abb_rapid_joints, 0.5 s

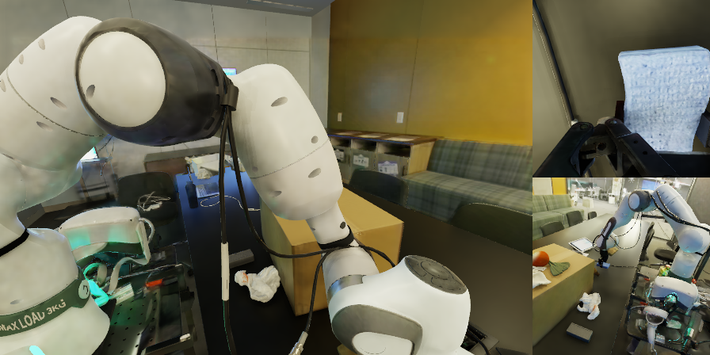R joints -25 58 -3 -98 5 156 -25, 549 -297 46, -3 0 -100, 11 99 0, 59. Camera 270 -430 613, 35 89 -31, 92 -38 -6
MoveAbsJ [-24.7,57.7,-3.2,-98.3,5.1,155.5,-25.3], vmax, fine, tool0;
g_MoveTo 58.9;

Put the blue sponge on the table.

MoveAbsJ [-26.3,64.0,-1.9,-89.9,5.1,154.6,-27.2], vmax, fine, tool0;
g_MoveTo 18.7;
